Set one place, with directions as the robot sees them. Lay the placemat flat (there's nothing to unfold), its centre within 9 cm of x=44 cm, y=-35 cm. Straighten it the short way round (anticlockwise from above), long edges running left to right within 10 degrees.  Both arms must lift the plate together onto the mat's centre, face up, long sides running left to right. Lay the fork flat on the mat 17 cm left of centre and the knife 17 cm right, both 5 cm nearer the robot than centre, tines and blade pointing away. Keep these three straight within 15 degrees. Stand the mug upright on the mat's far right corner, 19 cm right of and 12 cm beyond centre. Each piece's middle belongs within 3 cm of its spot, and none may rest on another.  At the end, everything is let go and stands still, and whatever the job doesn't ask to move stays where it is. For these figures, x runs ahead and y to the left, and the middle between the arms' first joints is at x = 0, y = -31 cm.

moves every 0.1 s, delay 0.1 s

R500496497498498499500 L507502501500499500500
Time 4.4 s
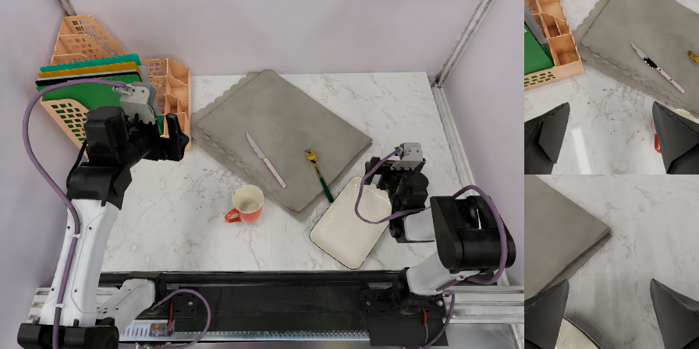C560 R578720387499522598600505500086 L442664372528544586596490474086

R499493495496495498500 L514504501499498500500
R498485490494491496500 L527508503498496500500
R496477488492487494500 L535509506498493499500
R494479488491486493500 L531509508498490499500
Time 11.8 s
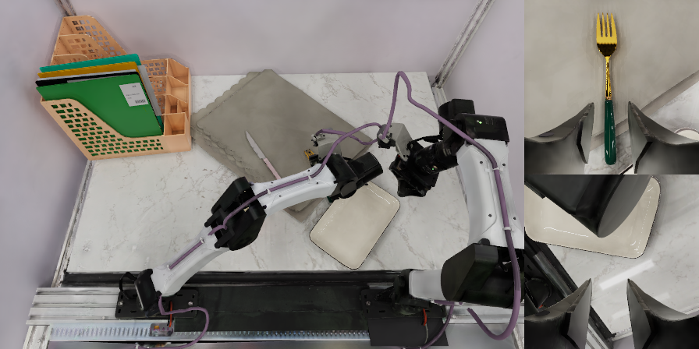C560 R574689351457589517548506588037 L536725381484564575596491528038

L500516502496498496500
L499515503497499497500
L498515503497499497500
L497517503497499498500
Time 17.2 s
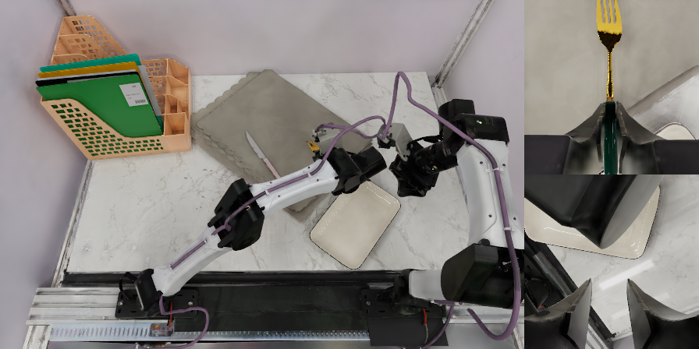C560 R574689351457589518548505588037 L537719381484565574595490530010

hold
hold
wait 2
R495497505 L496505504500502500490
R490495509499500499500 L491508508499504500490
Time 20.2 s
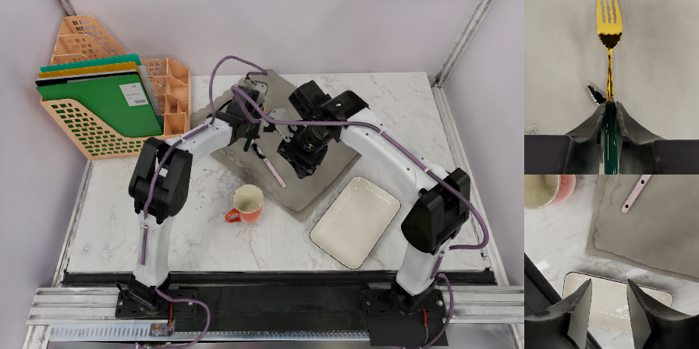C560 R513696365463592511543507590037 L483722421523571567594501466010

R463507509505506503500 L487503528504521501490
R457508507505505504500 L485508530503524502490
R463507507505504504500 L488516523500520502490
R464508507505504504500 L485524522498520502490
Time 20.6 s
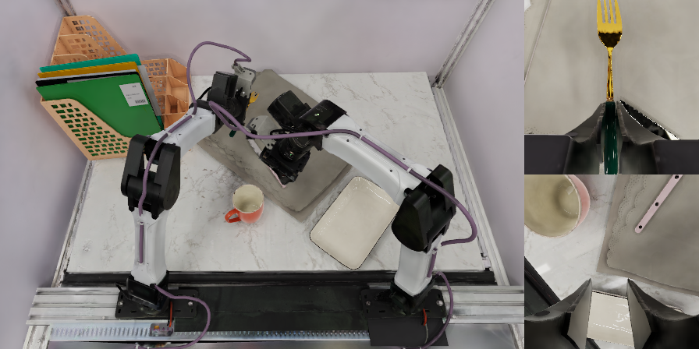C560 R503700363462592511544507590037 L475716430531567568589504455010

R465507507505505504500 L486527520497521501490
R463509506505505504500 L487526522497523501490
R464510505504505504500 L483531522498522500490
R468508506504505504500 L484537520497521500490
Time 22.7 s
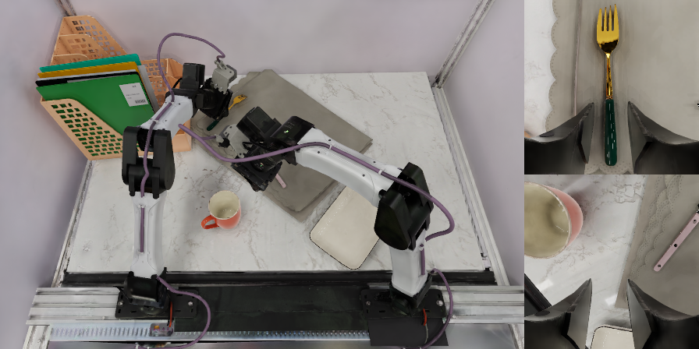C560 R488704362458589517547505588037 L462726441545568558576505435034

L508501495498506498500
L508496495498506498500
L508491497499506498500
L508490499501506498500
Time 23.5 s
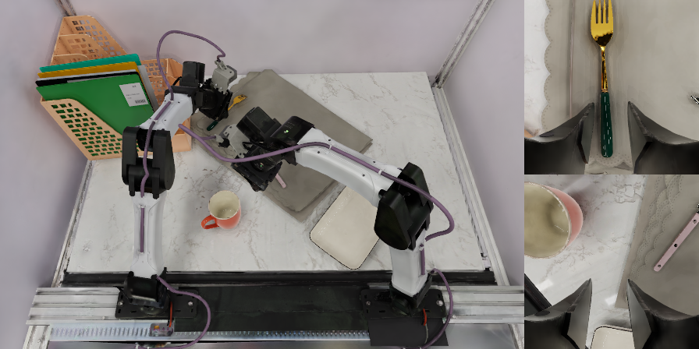C560 R488704362458589517547505588037 L462726439544571554576503435034

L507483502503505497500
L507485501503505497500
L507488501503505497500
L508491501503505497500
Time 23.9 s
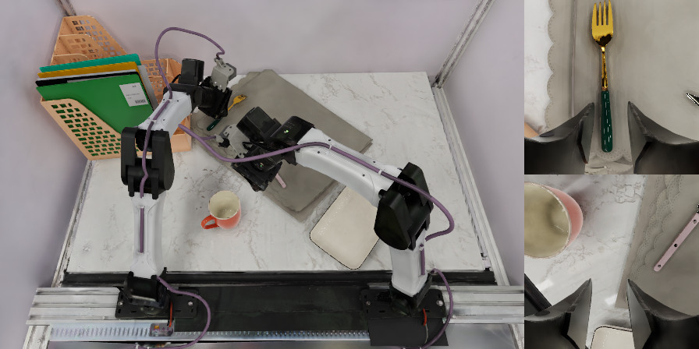C560 R488704362458589517547505588037 L462723439544571555576503435034

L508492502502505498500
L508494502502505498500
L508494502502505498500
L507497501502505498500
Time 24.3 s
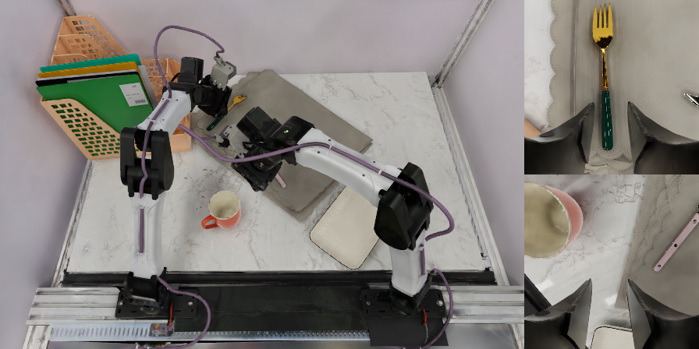C560 R488704362458589517547505588037 L462721439546570555575503434034

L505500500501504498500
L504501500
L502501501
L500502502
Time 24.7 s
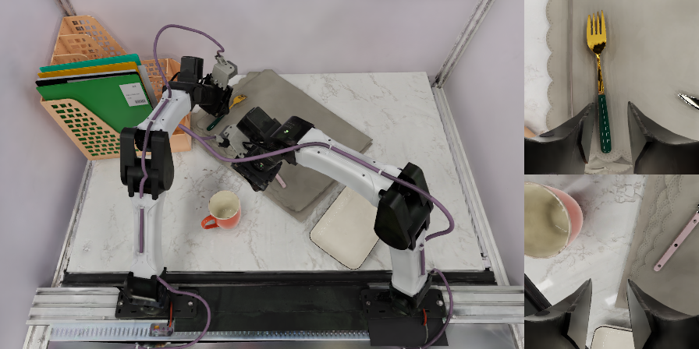C560 R488704362458589517547505588037 L464721439549569554572502431034

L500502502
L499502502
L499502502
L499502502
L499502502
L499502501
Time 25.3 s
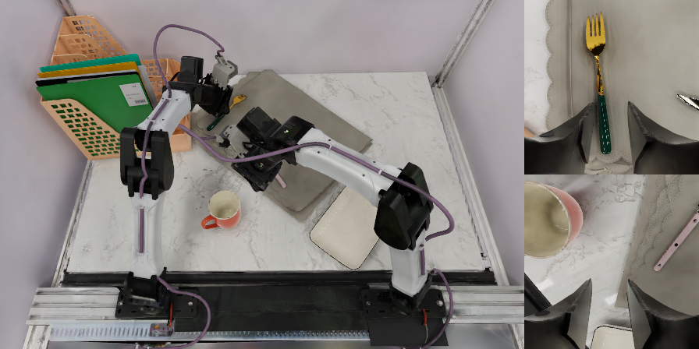C560 R488704362458589517547505588037 L464720439549568554572503431034

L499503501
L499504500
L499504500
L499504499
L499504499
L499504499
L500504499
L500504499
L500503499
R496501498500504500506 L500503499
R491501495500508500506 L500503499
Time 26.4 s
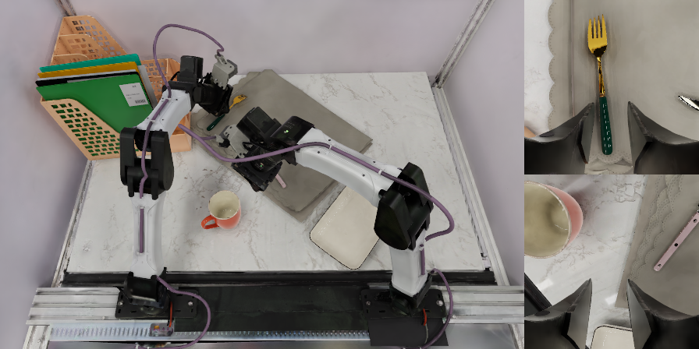C560 R488704362458589517548505588038 L464720440549568554572503431034

R484502491500515500500 L500503499
R477503488501521500500 L500503499
R471503483501525501500 L500503499
R469503484501528501500 L500503499
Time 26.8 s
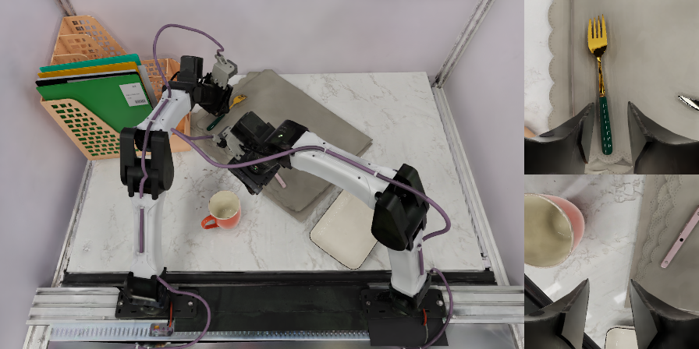C560 R484705359463590523560504580042 L464720440549568554572503431034

R472502489501529502500 L500503499
R476502493502528502500 L500503499
R486510496501521501500 L500503499
R493516499501514500500 L500503499
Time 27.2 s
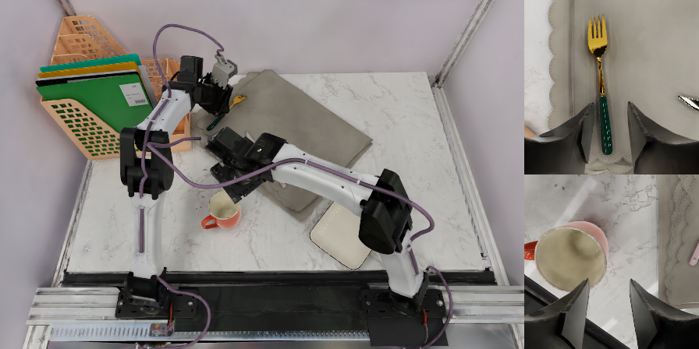C560 R476706356468589531576505564042 L464720440549568554572503431034

R496524503501508499500 L500503499
R495530505501505500500 L500503499
R494532505501503500495 L500502499
R494531505501502500495
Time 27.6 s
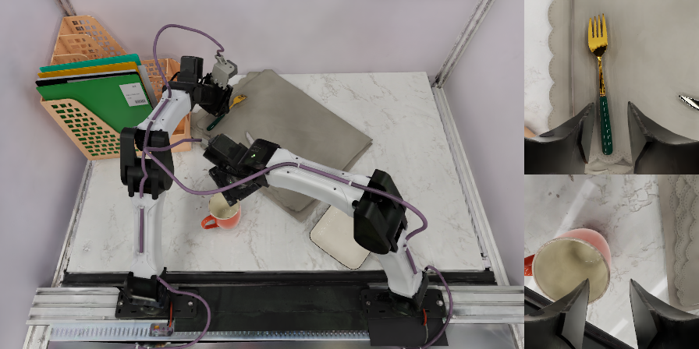C560 R476713356471590532580504560042 L464721440549568554572503431034

R494523505502502501493
R494517505502503501500
R496513505502503501493
R497510504502503501495
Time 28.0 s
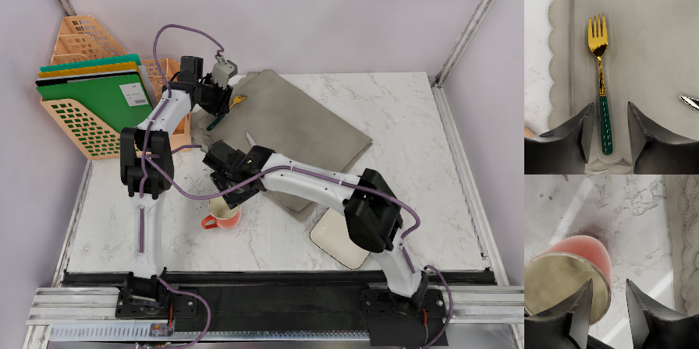C560 R474717357471590533580504560034 L464721440549568554572503431034

R499508503502502501490
R500506502502502501493
R501505501502502500487
R501503501502502500491
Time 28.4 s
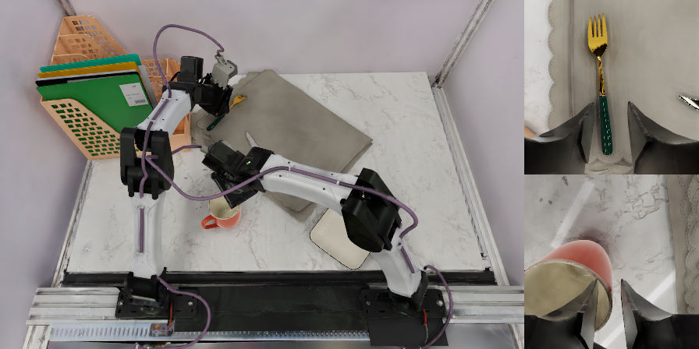C560 R474719357471590533580505559022 L464721439549568554572503431034

R501502501502502500478
R500501501501501500484
R500501500501501500491
R499500499501500501495
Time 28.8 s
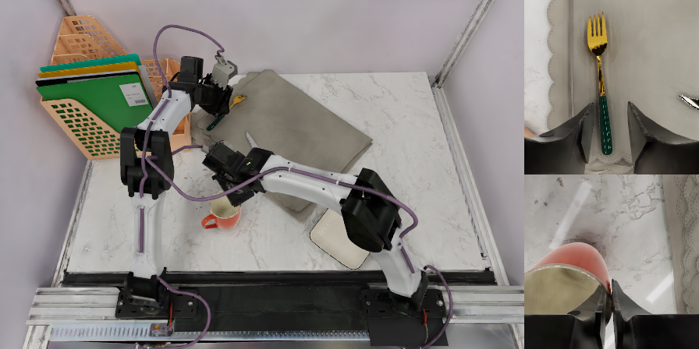C560 R474719358472590534581503558006 L464721439549568554572503431034

R499500499501500501495
R499500499500500501495
R499495499
R499489499
R502478501500501501495
R506466503500502501495
R520456510501507501495
R530449519502512502495
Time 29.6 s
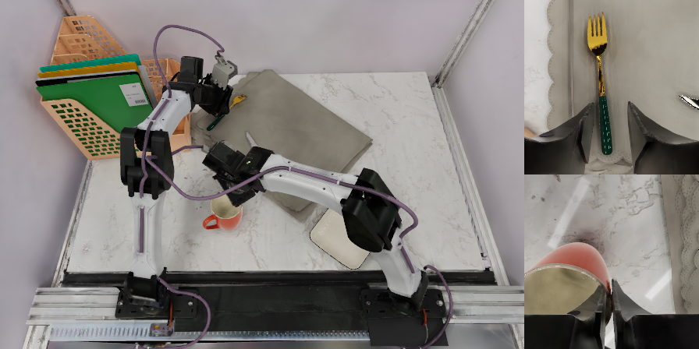C560 R476717357474591533582502558006 L464721439549568554572503431034

R539453524502516503495
R546453528503519504495
R546454528504519506495
R534462517504514505495
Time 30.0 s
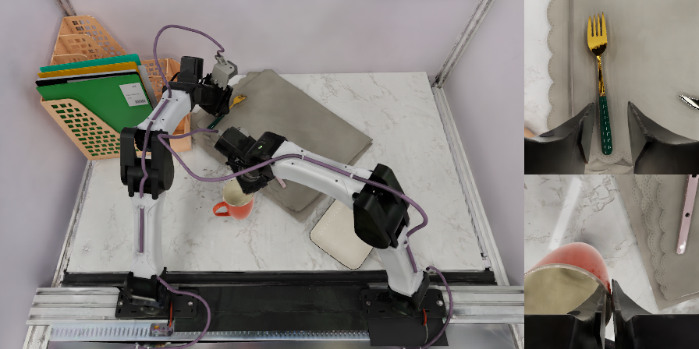C560 R487711365480591537590501544006 L464721439549568554572503431034

R534471514503513504495
R534477515502513503495
R540480517501515503495
R532477516503513504495
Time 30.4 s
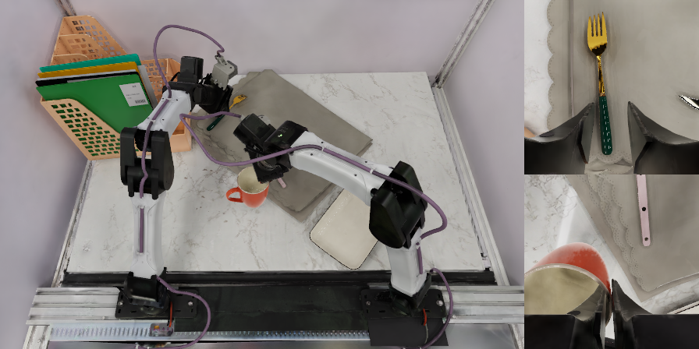C560 R497709369486591539594501533006 L464721439549568554572503431034

R536475519504515504495
R536474518504515504495
R539476519504516504495
R531477515504513504495
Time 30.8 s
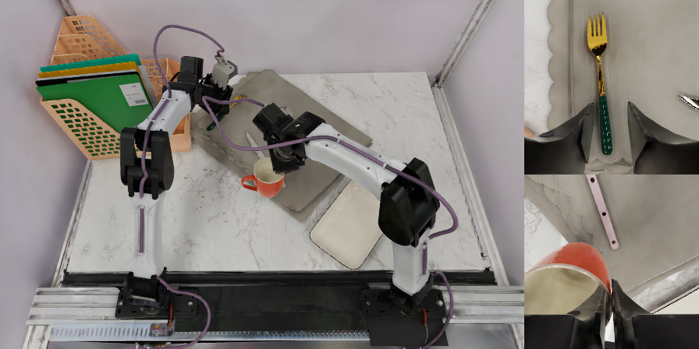C560 R508708375491591541598501519006 L464721439549568554572503431034

R535478517504514504495
R536479518504515503495
R540479520504516504495
R531478516504513503495
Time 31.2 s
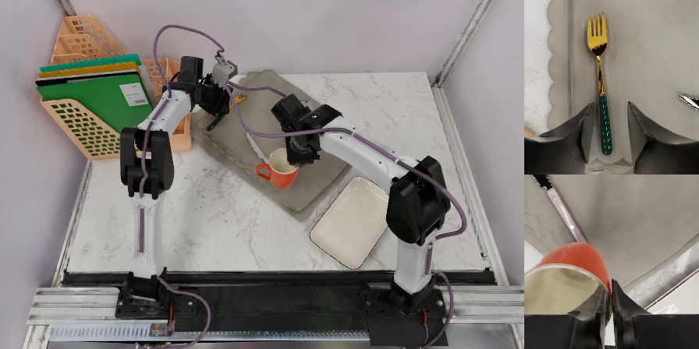C560 R519708381497591542600501505006 L464721439549568554572503431034

R534479517505514503495
R535478518505515503495
R539478519505516503495
R531478515505513503495
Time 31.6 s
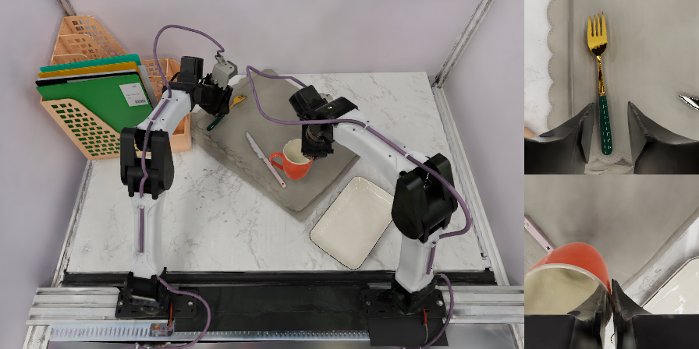C560 R529708387503591542600501491006 L464721439549568554572503431034

R534478517505514502495
R536478517505515502495
R539478520504517502495
R530478516504513502495
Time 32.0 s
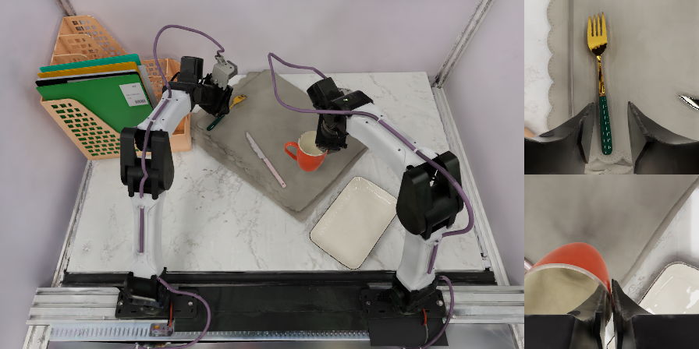C560 R540708392509591541597501478006 L464721439549568554572503431034

R533477520505514502495
R533480522505515501495
R537483524504517501495
R528485520503513501495
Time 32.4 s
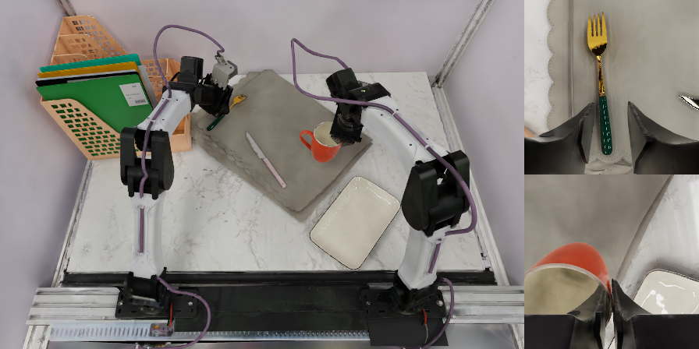C560 R550705397513590542593503464006 L464721439549568554572503431034

R533490521502515500495
R535492520502515500495
R534491521502516500495
R536495523503516500495
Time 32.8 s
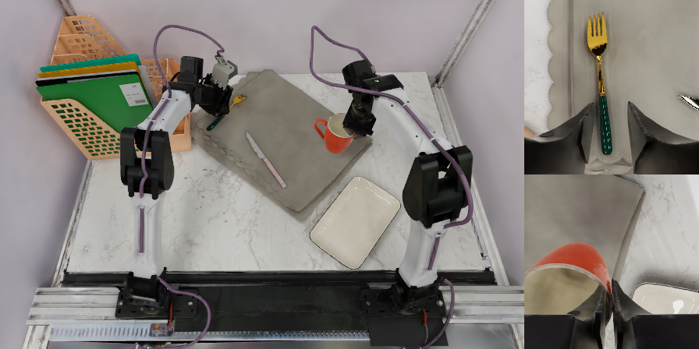C560 R559707403519590539588502452006 L464721439549568554572503431034

R537498523503517500495
R528497517503513500495
R520501514503510500495
R514503512503507500495
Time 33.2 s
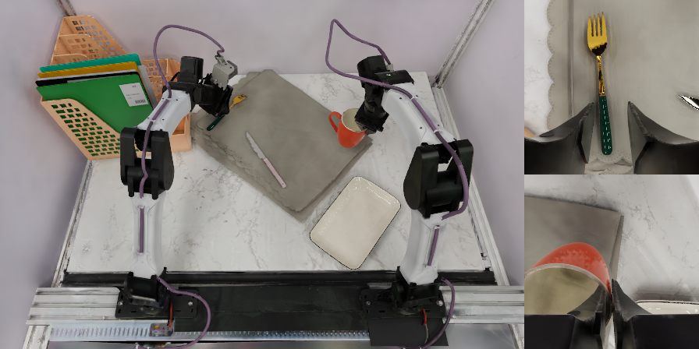C560 R570710407525590535580501440006 L464721439549568554572503431034

R508500511504505500495
R506504510504504500495
R504506509504503500495
R504508507504502500495
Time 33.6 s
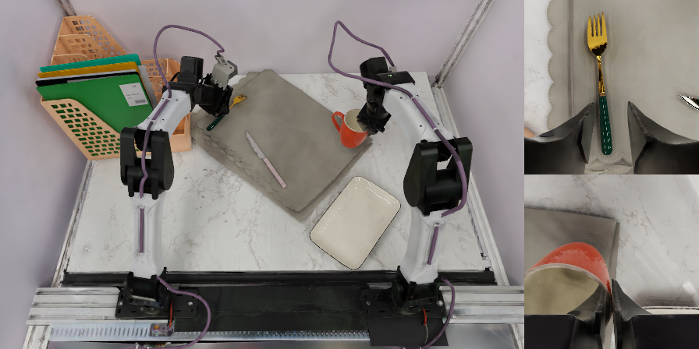C560 R570713408525590535579502438006 L464721439549568554572503431034

R504505507504502499495
R504503508504502499495
R503500509505502499495
R504501509505502500495
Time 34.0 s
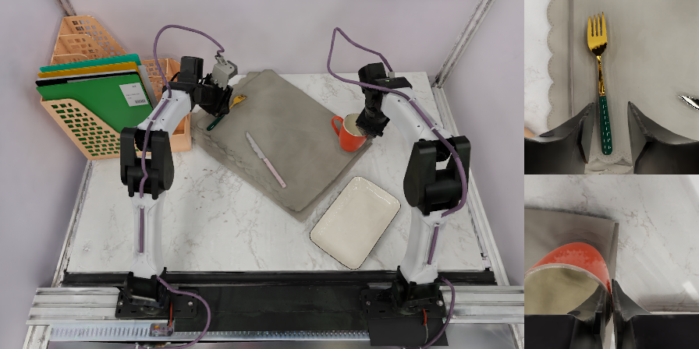C560 R570716408526590535579501438006 L464721439549568554572503431034

R504502507504502500495
R505501507503502500495
R504501507504502500495
R503500507504502500495
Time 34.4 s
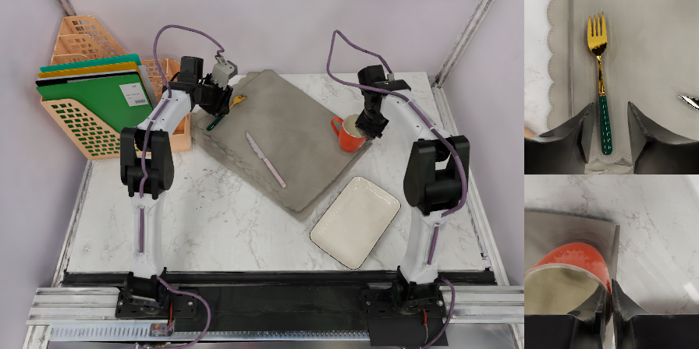C560 R570718408526590535579502438006 L464721439549568554572503431034

R503500507504502500495
R503499507503502500495
R504499507503502500495
R503499507503502500495
R503499507503502500495
R503499507503502500495
R503499507503502500495
R503499507503501500495
R502499504 L502498497499497500500
R501500502501500500495 L505497494499495500500
R501500501501500500530 L511493486497489500500
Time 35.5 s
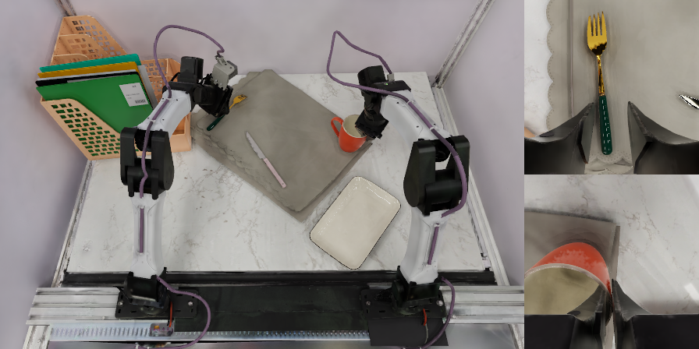C560 R570718408526590535578502438006 L463723438548570553573502432034

R501500502501500500530 L516484482497483500500
R500494498500500500527 L524469478499477500500
R500489491497500499500 L529455479502474499500
R498477485495499499505 L528453479503470499500
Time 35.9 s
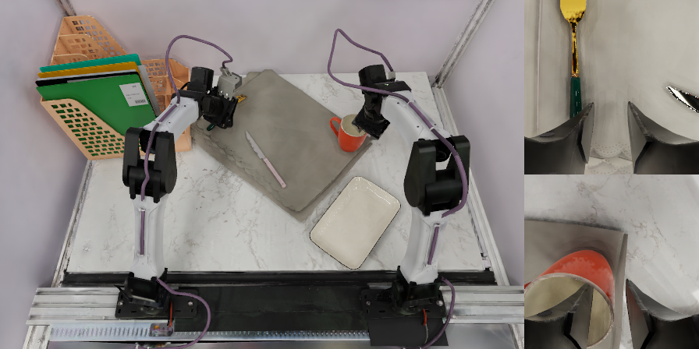C560 R570718411525588539578506437035 L469726429537577552583498444034

R496463482495499498500 L524460480502468499500
R496455478495498498505 L520470478500466499500
R495454473494497497500 L518478475498465499500
R492462460491492495500 L517483470496465499500
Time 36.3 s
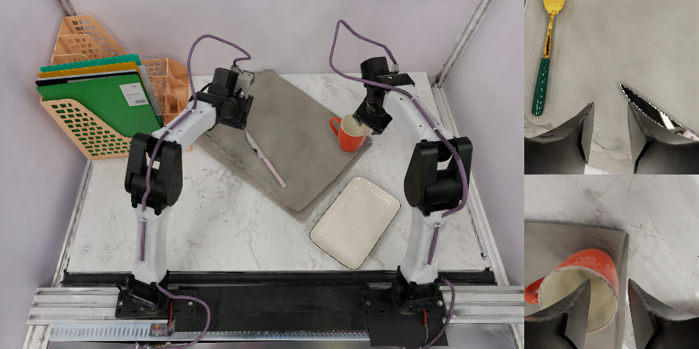C560 R570710411526588540577507436041 L478720422522578558594499466034

R488466451490488494500 L517483468496465500500
R486471441489482491500 L515483469496466500500
R487478435488478489500 L513482471497467500500
R491486439487479489500 L509478481500473499500
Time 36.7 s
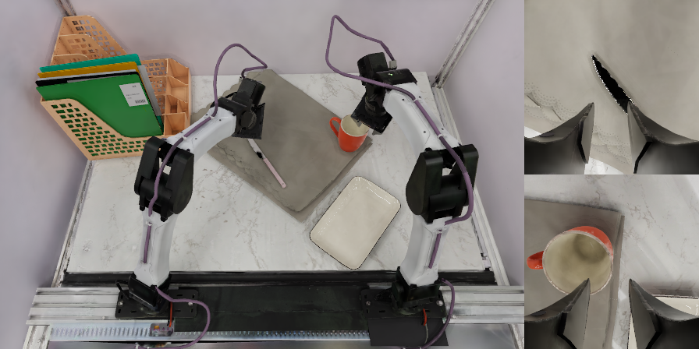C560 R566703402525588540582502443041 L486721410505584555600499492034

R493491441487478488500 L509481483501473499500
R493494441487477487500 L510487481499473500500
R495495444487479488500 L510489482499476501500
R493493443488478488500 L512495481498475502500
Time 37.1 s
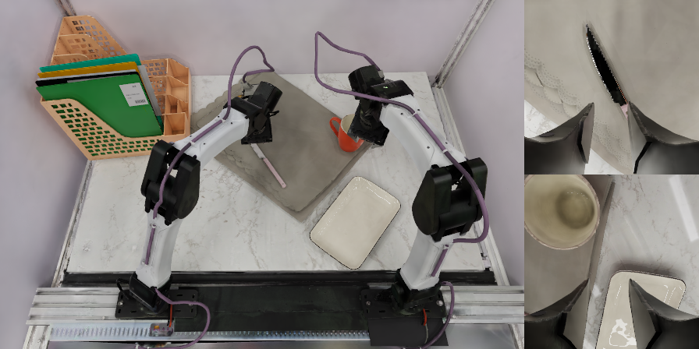C560 R562702389525589538591492458041 L491717405495584554599498513034

R494493443488477487500 L512505475496475503500
R497496445488479488500 L508508477496477503500
R496497443488478487490 L507508477496477503500
R497498442488477487490 L506506479497478503500
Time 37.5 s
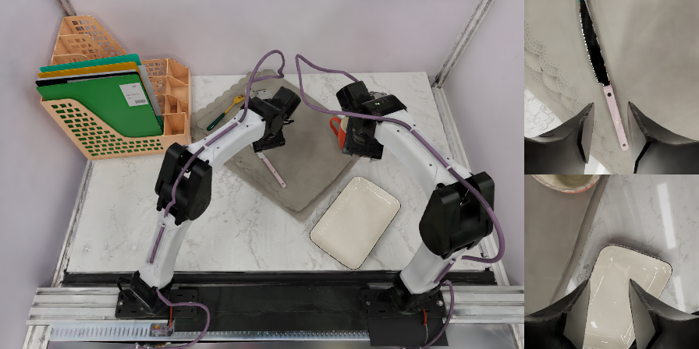C560 R558702378525589539595485474039 L496720398486587547595500530034

R500499446488479487493 L505502484498480503500
R499499444487478486500 L501502486499483504500
R500499444487478486500 L499502487499486504500
R502501446487480486500 L498500491500489504500
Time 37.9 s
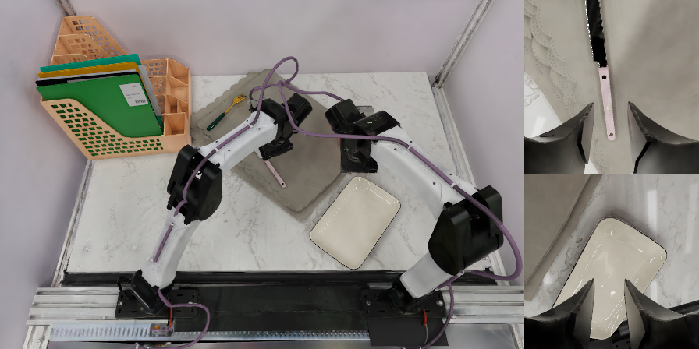C560 R554703367525589539597476492031 L499721394479589541590501544034

R502502443487479485495 L497498495501492504500
R503502443488479485495 L496497499502495504500
R505502447488480485500 L495496500502497504500
R505502445488479485500 L495496501502498504500
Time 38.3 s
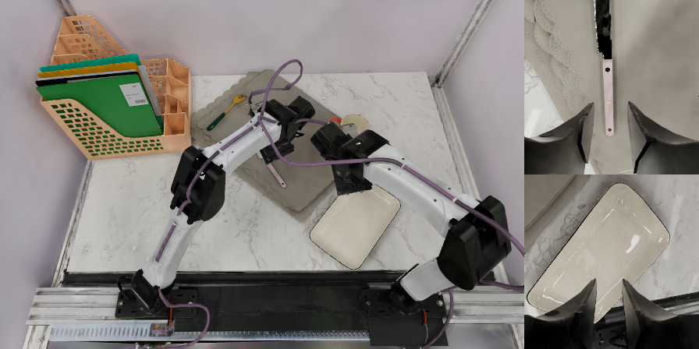C560 R550705354524589539594469512027 L500722392477589539587501549034

R506503446488479484500 L496496501502498504500
R508503449489481484500 L496496501503498504500
R508504447489480483500 L497496501502498504500
R509505448489481483500 L498498500502499503500
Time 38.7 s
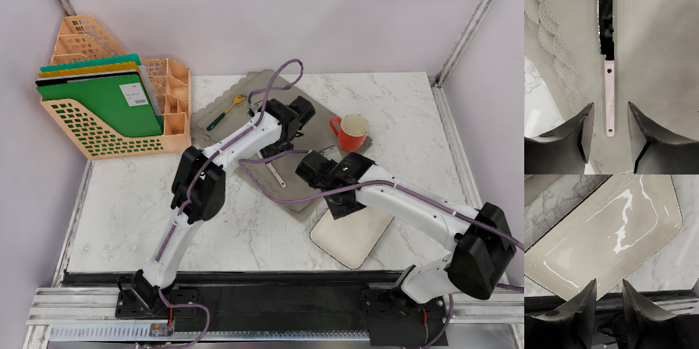C560 R546708343524589539588464531027 L499721392474588540586503550034

R511504451490483484500
R511505450490483484500
R512505451491484484500
R513506453491484484500
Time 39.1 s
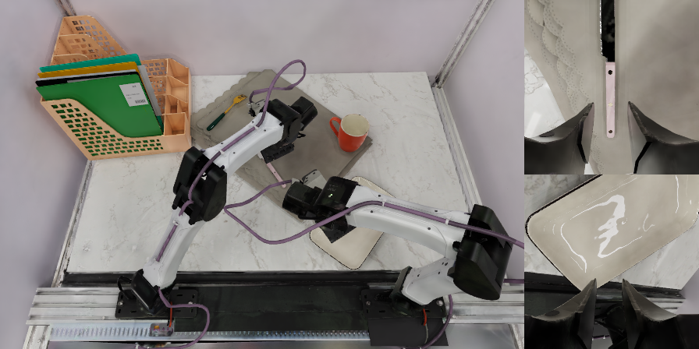C560 R542712331523589539578459548027 L499720393473587541586503551034

R514505457491486484500
R516504464492489485500
R517504468492491485500
R518504471492492485500
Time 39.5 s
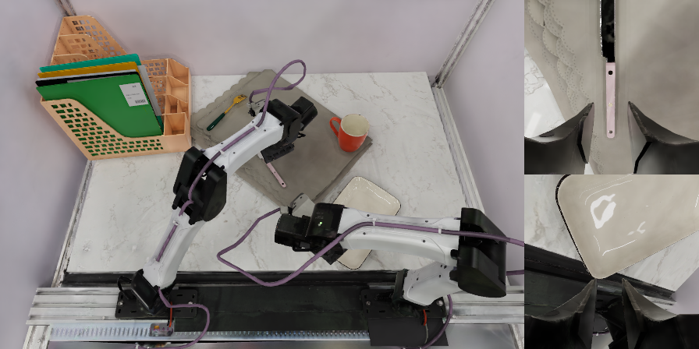C560 R539715322522589540568457559027 L499721393473587541586503551034

R519502474492494485500
R520500478493495486500
R521499480493496487500
R521498480493495487500
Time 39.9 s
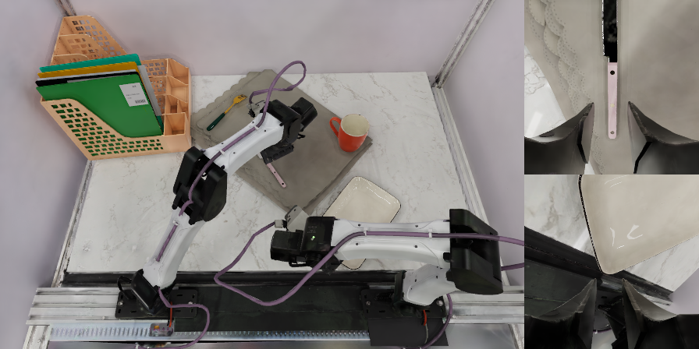C560 R538717318522589540564456563027 L498721392472587540586504551034

R521498480493495486500
R520499480493495486500
R522498483494496486500
R523496486494497487500
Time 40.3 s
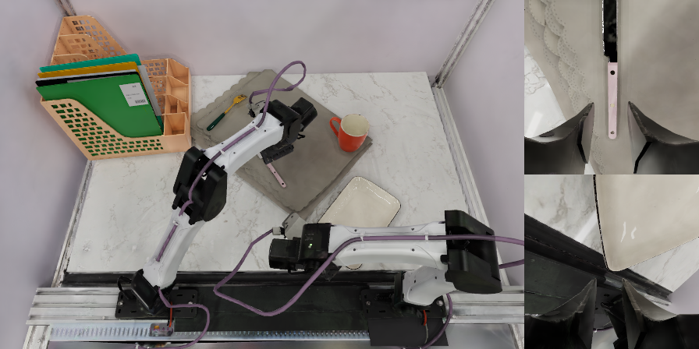C560 R537718315522589539561456566027 L498721392472587540586504551034

R523495488495498487500
R523494489495498488500
R523494489495498488500
R523494490495498488500
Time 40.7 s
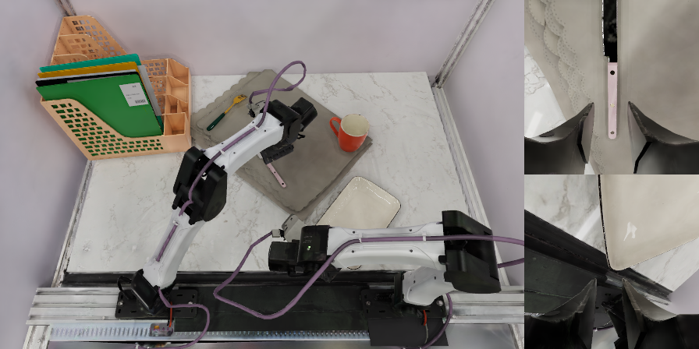C560 R537718314522589539561456566027 L498721392472587541586504551034

R522494491496498488500
R521494493497499489500
R518495495497499490500
R514496497498499493500
